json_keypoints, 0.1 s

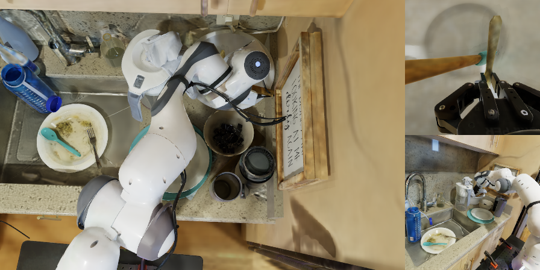R 793 -329 242, 40 21 -89, -2 98 22, 17. Camera 269 -287 1276, 27 1 -96, 6 -100 1
{"arm": {"points": [744.8, -353.4, 349.3, 793.5, -346.8, 238.3, 792.8, -310.5, 246.4]}}

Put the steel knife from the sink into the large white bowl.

{"arm": {"points": [746.1, -357.8, 343.7, 797.9, -341.9, 236.1, 797.3, -322.4, 240.6]}}
